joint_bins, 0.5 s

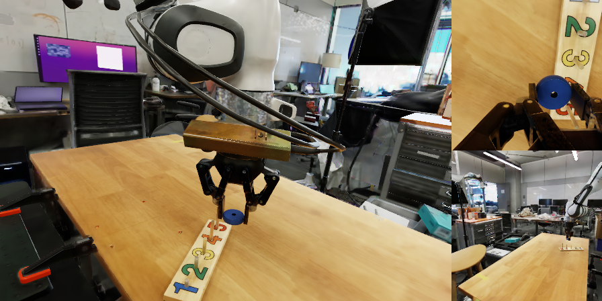R joints -46 13 17 -141 -7 154 -58, 425 -235 95, 1 0 -100, -55 83 0, 38. Camera 124 -507 340, 67 68 -31, 73 -68 8

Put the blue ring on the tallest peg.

143 130 132 129 124 128 149 61
